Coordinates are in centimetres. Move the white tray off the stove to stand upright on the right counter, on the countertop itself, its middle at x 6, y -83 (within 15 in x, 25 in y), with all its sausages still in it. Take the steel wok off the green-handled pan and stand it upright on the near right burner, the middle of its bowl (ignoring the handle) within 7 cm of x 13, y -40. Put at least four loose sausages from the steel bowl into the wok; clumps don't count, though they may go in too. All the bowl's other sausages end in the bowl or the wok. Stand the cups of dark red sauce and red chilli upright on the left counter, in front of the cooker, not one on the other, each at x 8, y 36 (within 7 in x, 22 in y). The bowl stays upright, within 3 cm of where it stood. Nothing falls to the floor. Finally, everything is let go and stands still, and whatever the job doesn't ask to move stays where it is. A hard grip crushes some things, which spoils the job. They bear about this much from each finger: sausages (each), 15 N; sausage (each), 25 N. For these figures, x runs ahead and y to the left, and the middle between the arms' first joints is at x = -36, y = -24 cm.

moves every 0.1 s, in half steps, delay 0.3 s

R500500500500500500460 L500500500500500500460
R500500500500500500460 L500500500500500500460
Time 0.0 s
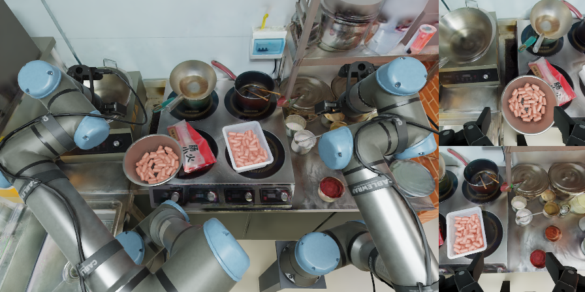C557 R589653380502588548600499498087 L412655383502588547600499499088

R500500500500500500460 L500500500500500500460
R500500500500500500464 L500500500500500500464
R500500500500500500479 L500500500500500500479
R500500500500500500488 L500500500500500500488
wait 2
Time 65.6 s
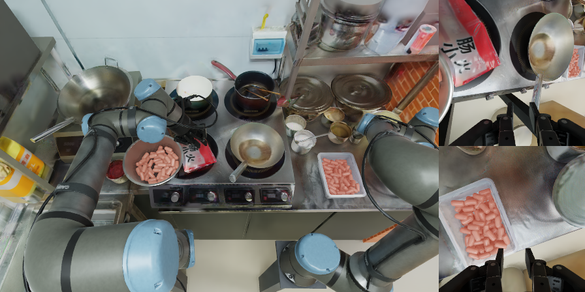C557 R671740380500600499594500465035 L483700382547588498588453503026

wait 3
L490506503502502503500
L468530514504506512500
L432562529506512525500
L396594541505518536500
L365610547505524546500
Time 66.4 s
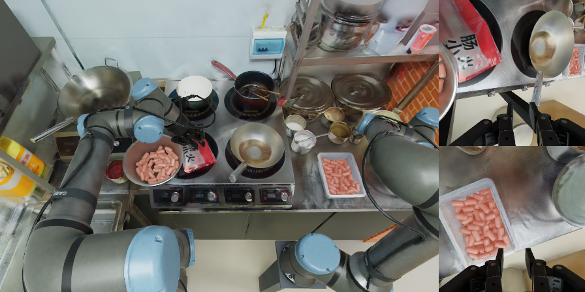C557 R671740380500600499594500465035 L481699381545589498589455502026

L345618547501526552500
L331616542499528556500
L325608534495528556500
L329594526492528556500
L345576517490526550500
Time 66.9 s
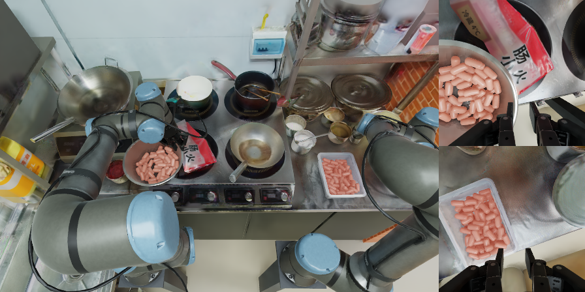C557 R671740380500600499594500465035 L454720391514599497598486486026

L369558509490522543500
L401540502490516533500
L438524501493508520500
L473512500496504508500
L494506499
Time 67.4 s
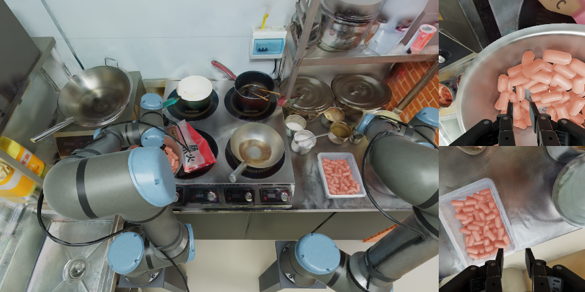C557 R671740380500600499594500465035 L419738396474596492591522466026

L500504497
L500504497
hold
hold
hold
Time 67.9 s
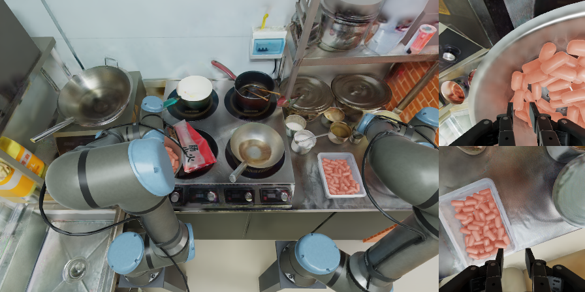C557 R671739380500600499594500465035 L414740396468594491589527463026

L492524499
L476564498500502503500
L471580494
L481554494
L493516498
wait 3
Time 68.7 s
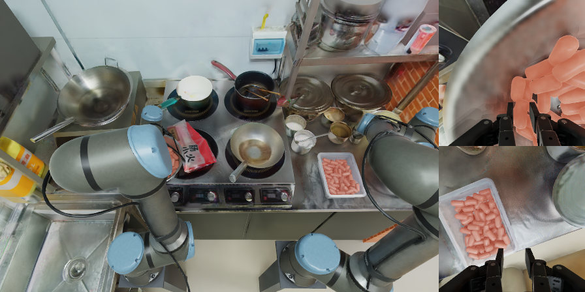C557 R671739380500600499594500465035 L410751395467594491588528462026

L500500500501500502487
L500500500501500502487
L500500500500500500487
hold
hold
hold
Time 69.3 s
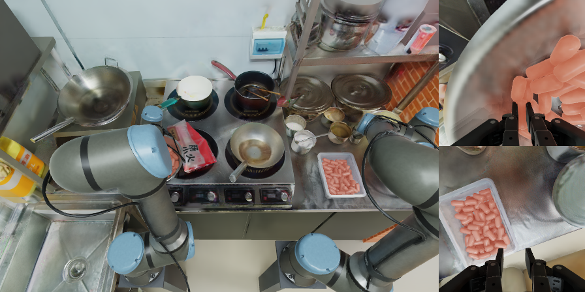C557 R671739380500600499594500465035 L410751395466594492588529462013

L512482503502502499500
L546442508504508495500
L588390511507514490500
L614354504510518487500
L612356488510518487500
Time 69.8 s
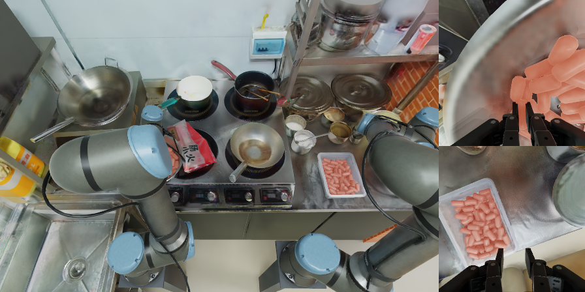C557 R671739380500600499594500465035 L411749395467594491588527461013

L582392483507514490500
L542446489504506495500
L512484499
hold
hold
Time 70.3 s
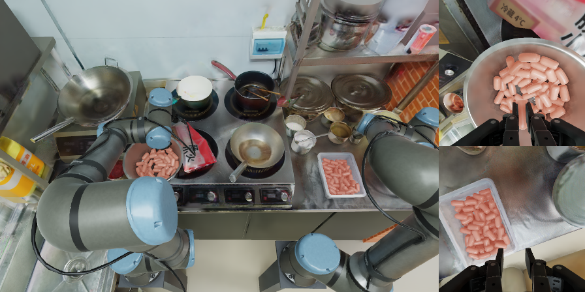C557 R671739380500600499594500465035 L432723394475597500585523453013

hold
L520498513502504499500
L575500546506510491500
L655504586510520483500
L736512607512530476500
L796518597511536472500
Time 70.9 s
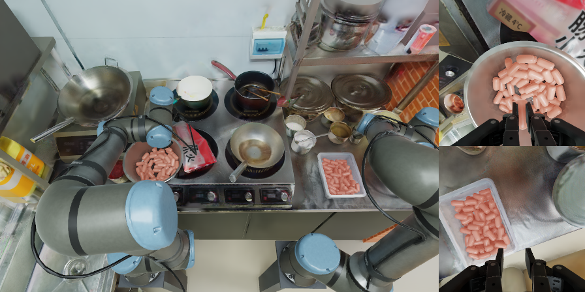C557 R671739380500600499594500465035 L435722396475597502585522452013

L707516555506524481500
L715518533504524479500
L727522512502524479500
L704518509503522480500
L656518490500516487500
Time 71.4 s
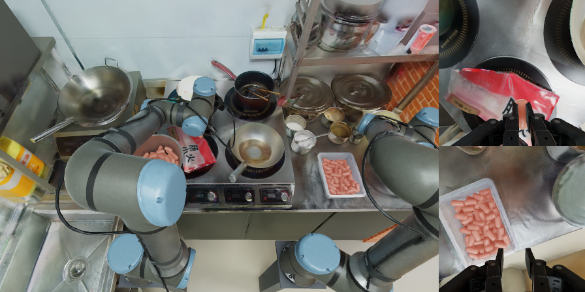C557 R671739380500600499594500465035 L483725414494599512576513436013

L602512488501510492500
L587510489500508493500
L520504497
hold
hold
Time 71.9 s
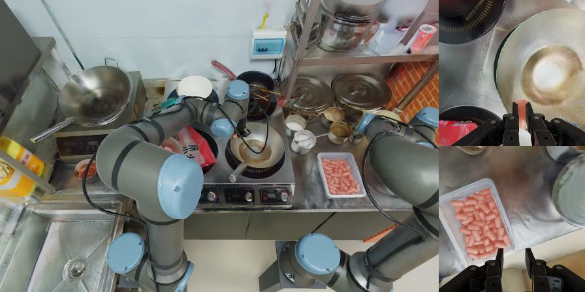C557 R671739380500600499594500465035 L521728414507599513567505426013

hold
L531532494500504497500
L596600475501510492500
L653662447502516486500
L640656437500516487500
L573586460500510493500
L519526486
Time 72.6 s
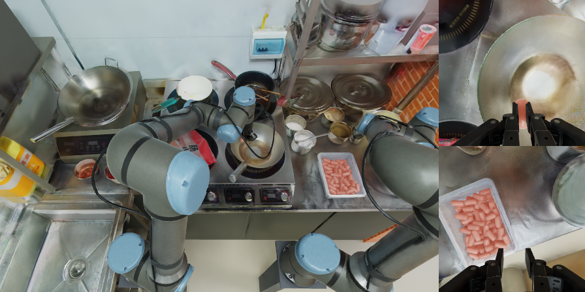C557 R671739380500600499594500465035 L532738412511598514565503424013

hold
hold
hold
L500500500500500500513
L500498500500500500513
L500498500500500500513
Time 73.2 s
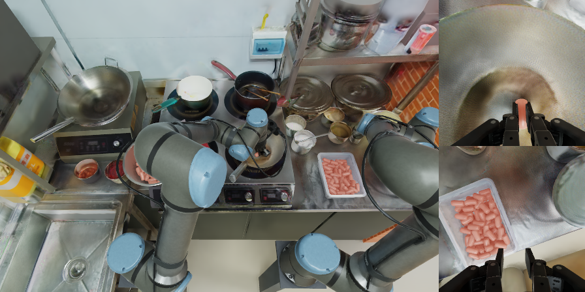C557 R671739380500600499594500465035 L546754405517598513560500420013

hold
hold
hold
L486486505498496501500
L446452521498490504500
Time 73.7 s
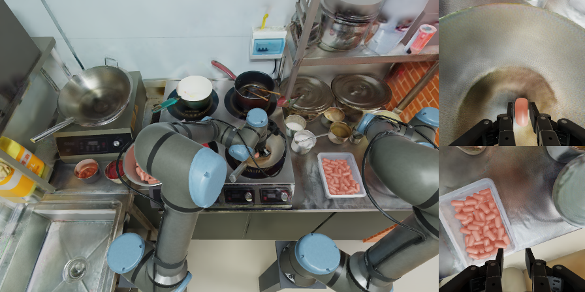C557 R671739380500600499594500465035 L546754405516598513560500420026

L389404536498482507500
L335362540496476511500
L298340525492472513500
L280332501491470514500
L285340474492470513500
L308362455492472513500
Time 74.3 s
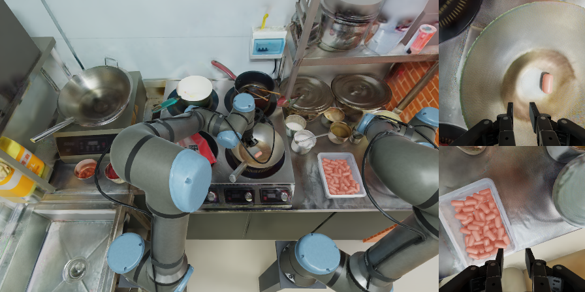C557 R671739380500600499594500465035 L525737411510599511569501428026

L350394450493478510500
L405432461495486506500
L457470480498494501500
L490492493
hold
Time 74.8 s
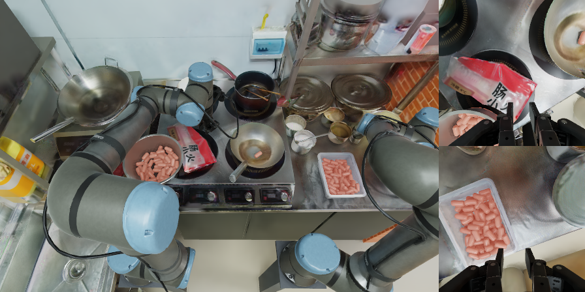C557 R671739380500600499594500465035 L482706404498600505582504443026

hold
hold
L469516506498494504500
L388562512492476509500
L285620504482454516500
L216662472473438520500
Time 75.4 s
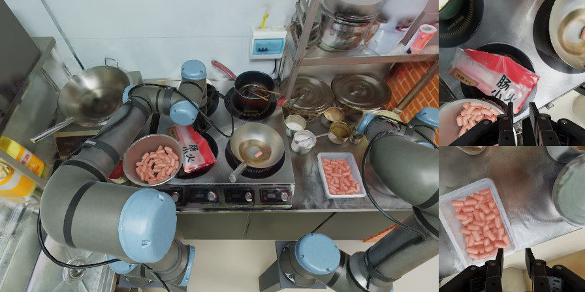C557 R671739380500600499594500465035 L479704403498600505583504445026

L304610470480458513500
L318602442478460511500
L341592429479462508500
L337596417477460510500
L429544456491482504500
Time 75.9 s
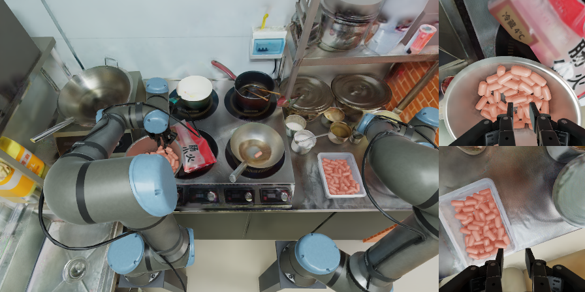C557 R671739380500600499594500465035 L436727400488599489596508473026

L482512486
hold
hold
hold
L495524496
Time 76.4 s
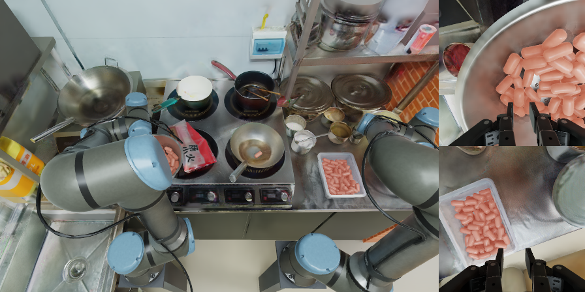C557 R671739380500600499594500465035 L415740389487597477599511490026

L489570486
L487590480
L492562483
L498520494
hold
hold
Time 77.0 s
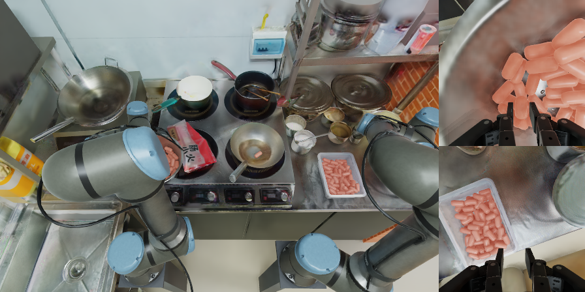C557 R671739380500600499594500465035 L413750387487597478599511490026

hold
hold
L500500500502500499487
L500500500502500499487
L500500500502500499487
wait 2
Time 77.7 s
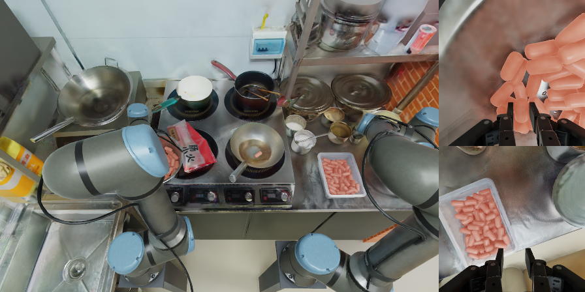C557 R671739380500600499594500465035 L413751386487597478599511489020

hold
L504486502
L518452507
L535410506
L548382504
L548386497
L536416495
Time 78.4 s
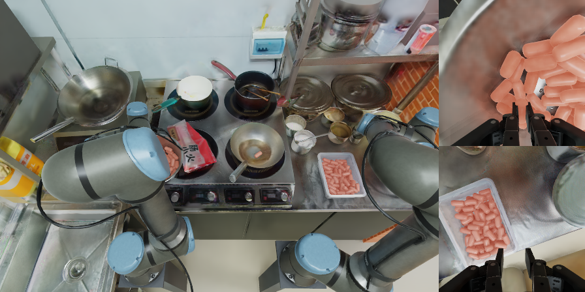C557 R671739380500600499594500465035 L415746386487597478599510490013

L518460497
L504490499
hold
hold
hold
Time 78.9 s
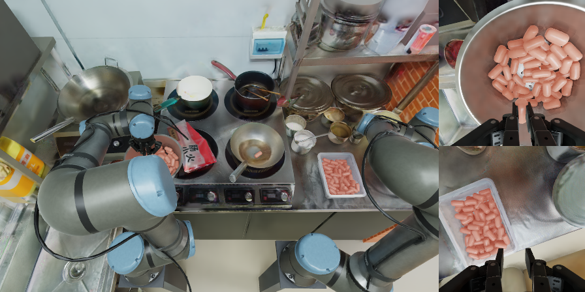C557 R671739380500600499594500465035 L422728386487597478599511490013

L514496512500502500500
L551488544502512499500
L611478584501526494500
L673472613501540492500
L728470616502546489500
L767474599502550489500
L787480569499550488500
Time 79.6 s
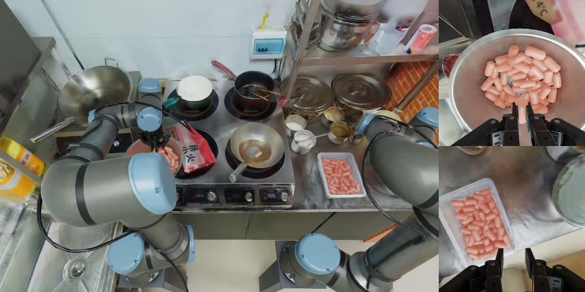C557 R671739380500600499594500465035 L434725396487597481598509480013

L774488534498546491500
L730496507498536491500
L651500494499524496500
L570502493499510498500
L518504497
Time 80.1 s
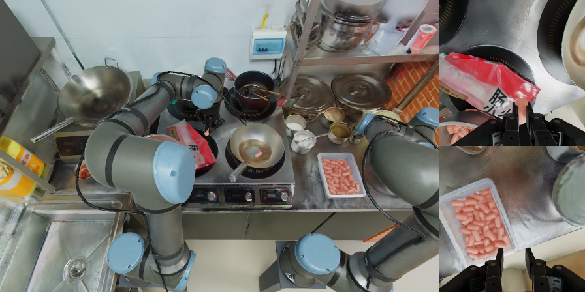C557 R671739380500600499594500465035 L493719413489598486584502446013

L499504498
L499504498
L499504498
L499504498
L500504500
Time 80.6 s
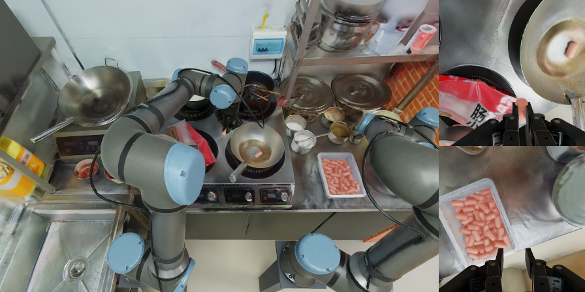C557 R671739380500600499594500465035 L506719412490599487580500440013

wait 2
L538538507
L621628511
L698714503
L649664495
L602616486
L538542494
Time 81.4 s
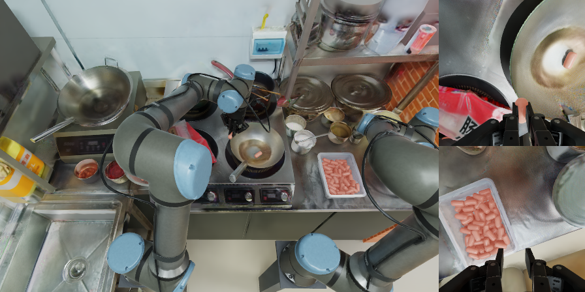C557 R671739380500600499594500465035 L519733414489598486580500440013

L531534494
hold
hold
hold
L501498502500500500513
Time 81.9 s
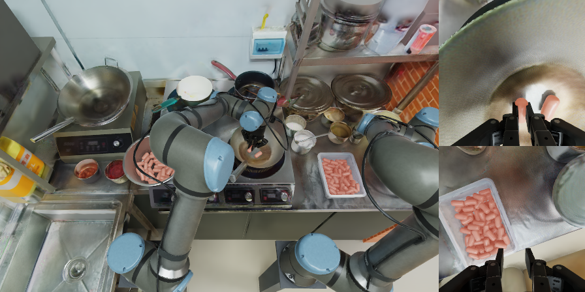C557 R671739380500600499594500465035 L536753412489598486580500440013

L501498502500500500513
L501498502500500500513
hold
hold
hold
L486484501502498499500
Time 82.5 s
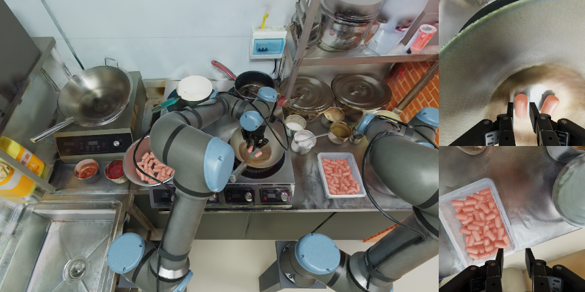C557 R671739380500600499594500465035 L537753412489598486580500440026

L448444504503488498500
L397390503505476496500
L352344496508464497500
L326332476509458496500
L323340455512456496500
L340364440512460496500
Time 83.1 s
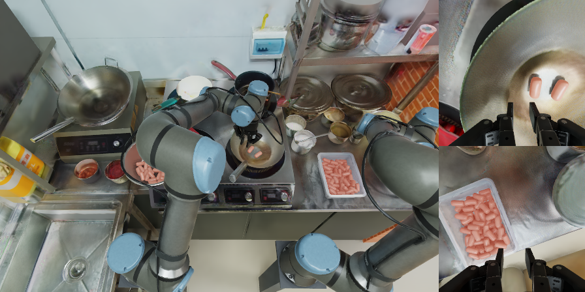C557 R671739380500600499594500465035 L525741412492599487585500448026

L373398441509466498500
L416438455506478498500
L463472478502490499500
L490492493
hold
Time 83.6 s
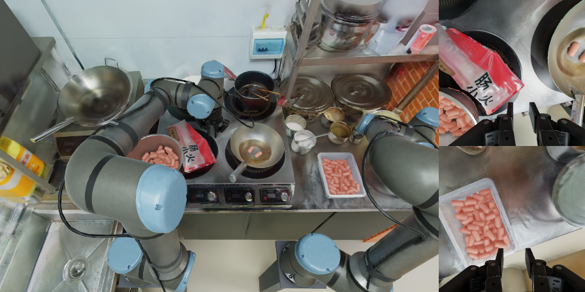C557 R671739380500600499594500465035 L490711402497600493597501475026

hold
hold
L488504501503494500500
L454518505506482501500
L405538504508464501500
L358556497512448503500
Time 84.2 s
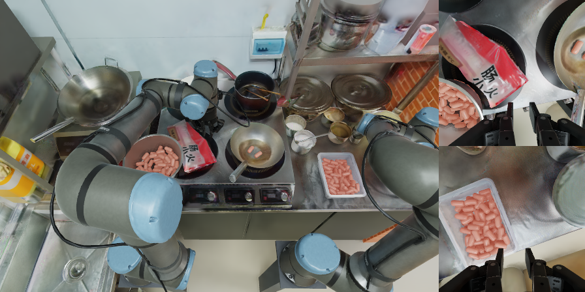C557 R671739380500600499594500465035 L487709401498600493598501478026

L330570481516436505500
L314578463519428506500
L315582441519424506500
L328580425518424507500
L352574414516428508500
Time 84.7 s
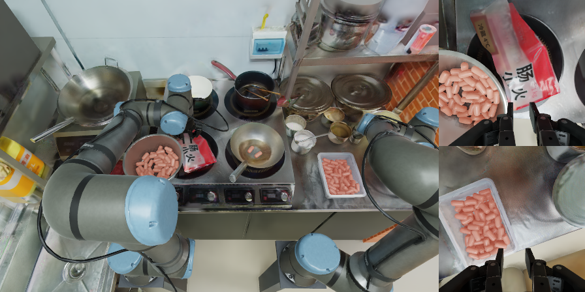C557 R671739380500600499594500465035 L461721399497600501599503512026

L381562415515438506500
L415550427512452506500
L448530451508470504500
L479512478504486502500
L494500495
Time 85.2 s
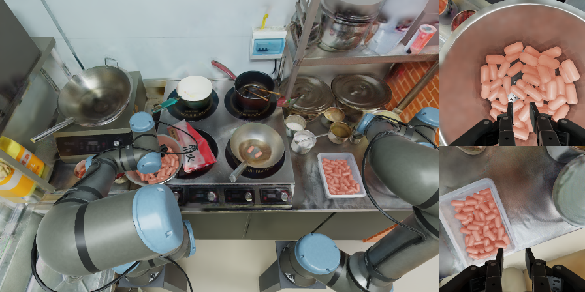C557 R671739380500600499594500465035 L427738382489599510578503563026

hold
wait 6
L497516502
L492548509
L489578508501500502500
L492574506
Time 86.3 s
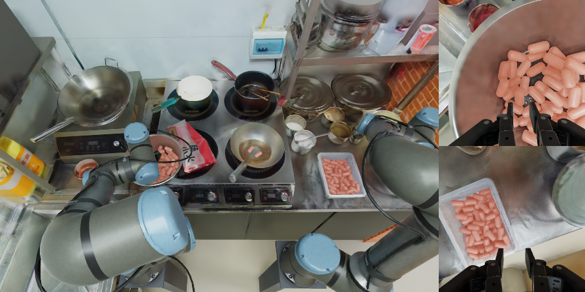C557 R671739380500600499594500465035 L422741378487598511572502570026

L496542501
L498514501
hold
hold
hold
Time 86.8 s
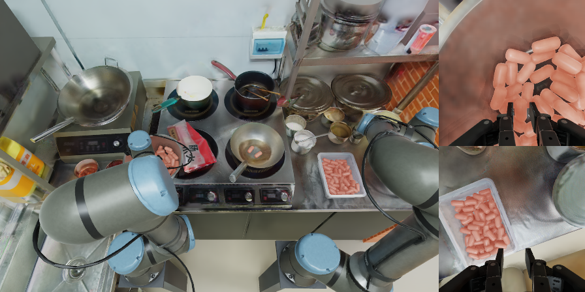C557 R671739380500600499594500465035 L421752379486598512571502570026

L500502500500500500487
L500500500500500500487
L500500500500500500487
hold
hold
hold
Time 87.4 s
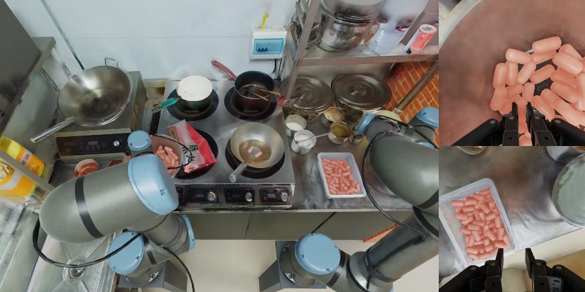C557 R671739380500600499594500465035 L421752379486598512571502570013

L501488502
L502462506
L507426510
L512398509
L518386501
L518396494
L514424492
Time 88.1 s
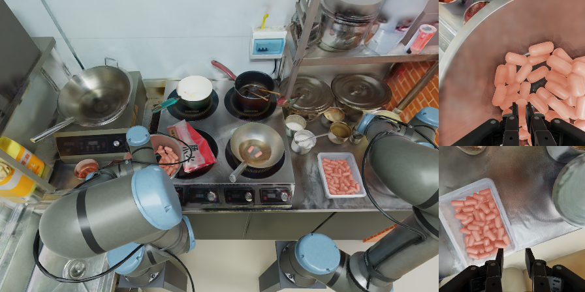C557 R671739380500600499594500465035 L422745380486598511571502570013

L506464495
L502488499
hold
hold
hold
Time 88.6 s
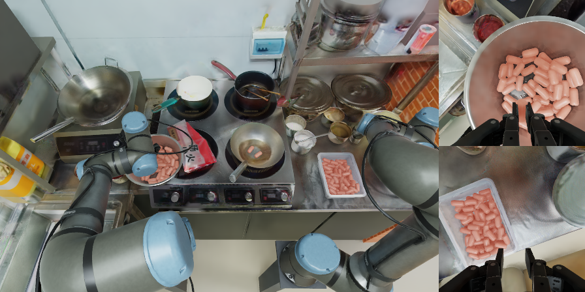C557 R671739380500600499594500465035 L424728379486598512571502570013

L510496510499502498500
L535488533496508495500
L576480568493516490500
L623476597490524487500
L667480612486530485500
L707488612484534485500
L738498596481534484500
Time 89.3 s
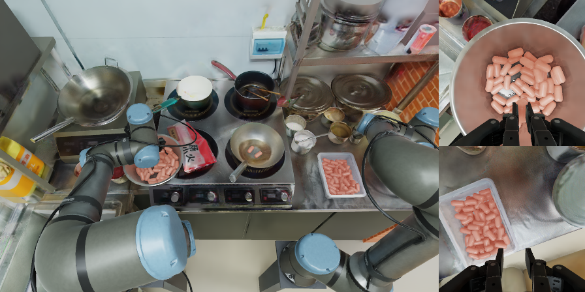C557 R671739380500600499594500465035 L433725387490599510576501565013

L756510570479534488500
L754522541478532491500
L732530515481528494500
L688530496484522495500
L620522490489514498500
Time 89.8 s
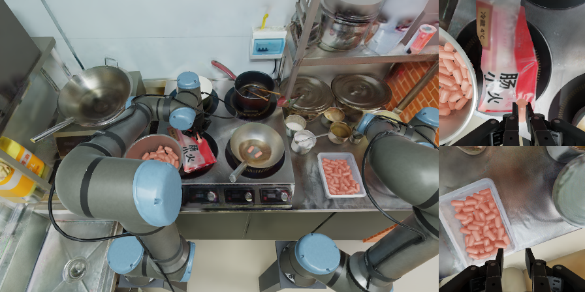C557 R671739380500600499594500465035 L482723408502600498590499544013

L552512493494506499500
L513506498
hold
hold
hold
